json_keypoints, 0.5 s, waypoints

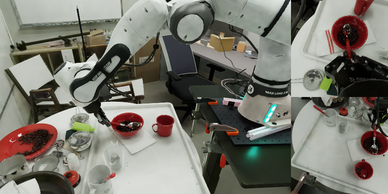R 631 -115 80, -40 -14 -91, -34 94 0, 18. Camera 469 560 626, -3 -86 -51, -100 4 0
{"arm": {"points": [678.6, -97.8, 189.0, 637.0, -132.9, 80.4, 624.4, -97.6, 80.4]}}

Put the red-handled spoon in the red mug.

{"arm": {"points": [671.4, -98.1, 263.4, 626.2, -124.2, 154.9, 619.5, -105.3, 155.0]}}
